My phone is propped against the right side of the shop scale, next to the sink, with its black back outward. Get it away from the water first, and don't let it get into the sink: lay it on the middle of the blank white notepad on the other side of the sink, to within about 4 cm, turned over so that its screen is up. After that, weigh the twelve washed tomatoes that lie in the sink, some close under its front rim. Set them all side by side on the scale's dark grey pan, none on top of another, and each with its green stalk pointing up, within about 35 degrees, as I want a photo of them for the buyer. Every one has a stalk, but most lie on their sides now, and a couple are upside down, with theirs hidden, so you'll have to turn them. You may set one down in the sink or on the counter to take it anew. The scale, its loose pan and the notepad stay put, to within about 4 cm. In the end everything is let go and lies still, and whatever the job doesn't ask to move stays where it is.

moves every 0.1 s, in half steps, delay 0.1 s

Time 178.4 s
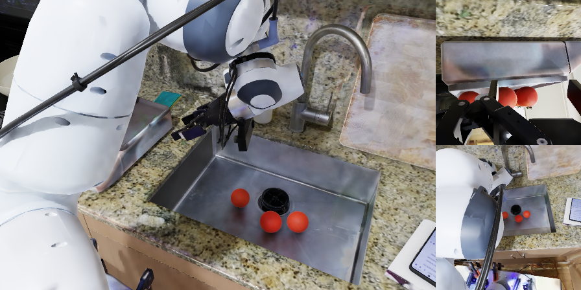C539 R477645437419556515474488404078e486527349

R651552457480512460500
R654554460482512458500
R655560465482514458500
R657564465482514458500
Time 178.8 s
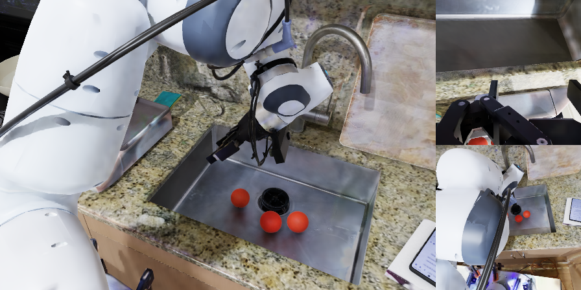C539 R502656425434574510467483407078e489528348

R658566468484514459500
R659566470484516459500
R662564474485516457500
R664560474486516460500
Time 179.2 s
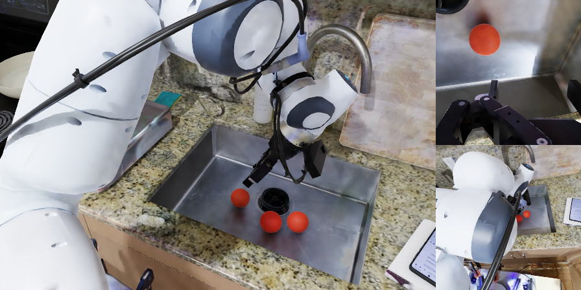C539 R527668415452588504458481411078e493532349

R666558475490514461500
R656556482494512468500
R644556486496512473500
R601548502499510483500
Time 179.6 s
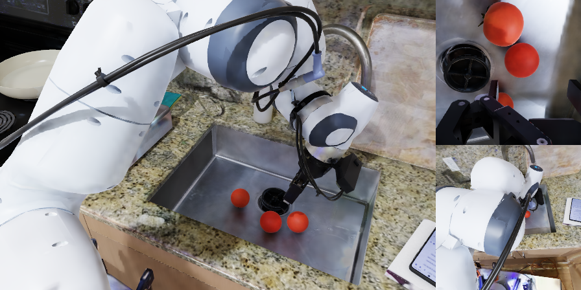C539 R550679406468595500451483415078e498539351

R566542516501508490500
R535522528504506495500
R520502534506504496500
R513488536506504496500
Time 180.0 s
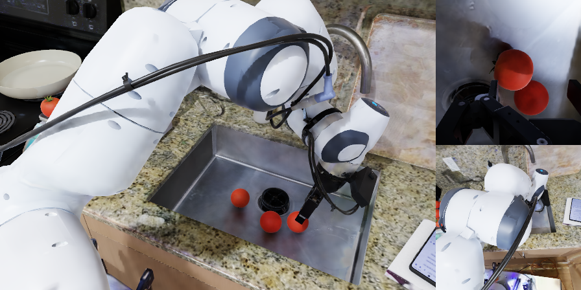C539 R557687403470596499449483416078e502545352

R510478533506504496500
R508476532506504496500
R506478532505504497500
R501480528505504497500
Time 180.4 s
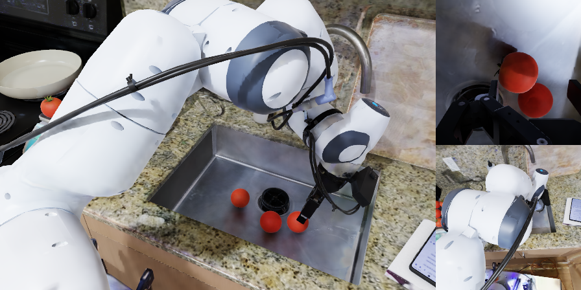C539 R558686405472596499449484416078e502545353

R498484520
R494488511
R494492504
R496494501
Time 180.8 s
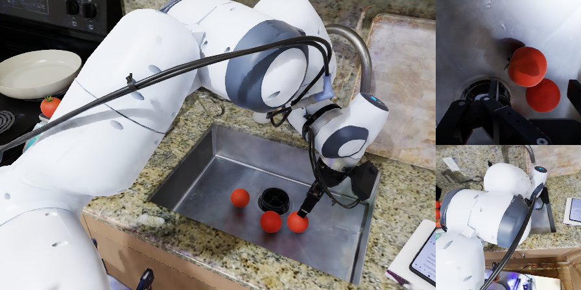C539 R559685408473596501448486416078e502545353

R495496496
R496498494
R496500494
R496500492
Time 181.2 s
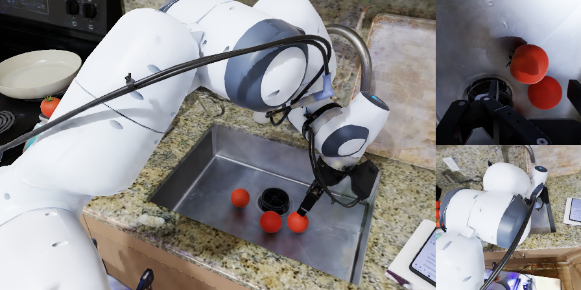C539 R559685409472596502447486416078e502545353

R496500492
R497498495
R499498496
hold
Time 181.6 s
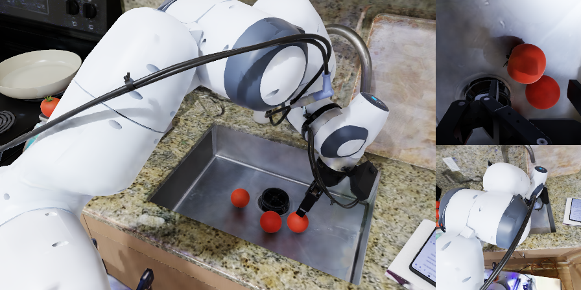C539 R558684408472596501447486416078e501544353

hold
hold
hold
hold
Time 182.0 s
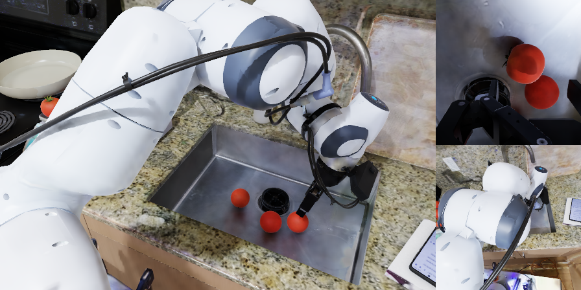C539 R558684408472596501447486416078e501544353

R498516499
R494532500
R488566498
R484596499
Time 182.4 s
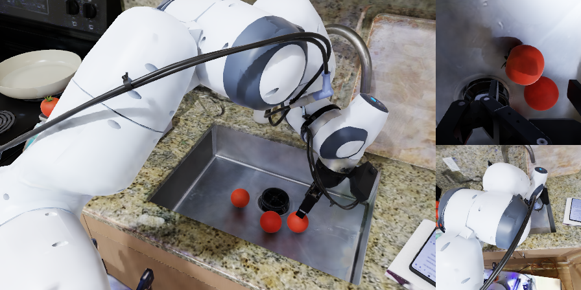C539 R557686407473596501447486416078e502545353

R482604503
R485600508
R492574510
R499548515
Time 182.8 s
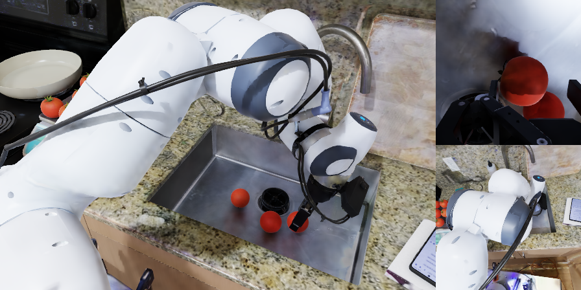C539 R554699405473596501447486416078e504550355

R505526516
R509516518
R511512518
R509512518
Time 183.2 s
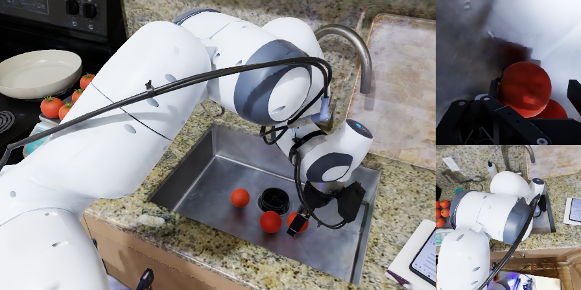C539 R554700405473596501447486416078e504552355

R509512518
R507514517
R508514515
R505514510
R503510505
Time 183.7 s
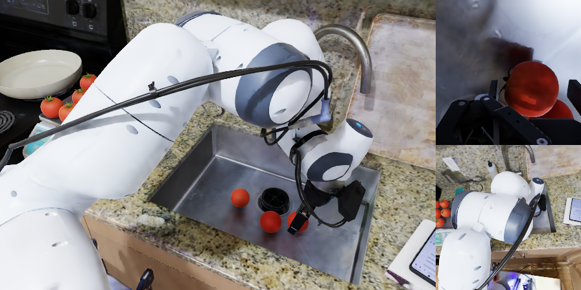C539 R554701407473596502447487416078e505553355

R500504500
hold
R498494499
R496494499
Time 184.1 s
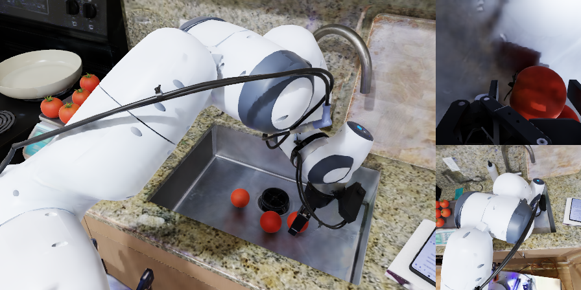C539 R555703407473596502447487416078e506555356

R494494498
R495494496
R497496497
R497496497
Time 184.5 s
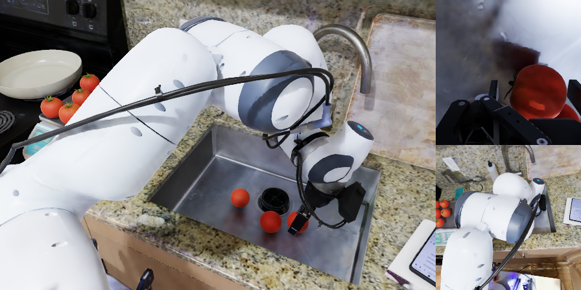C539 R555703407472596502447486416078e506555356

R499496497
R499496497
R499496497500500500460
R499496497500500500460
R499496497500500500460
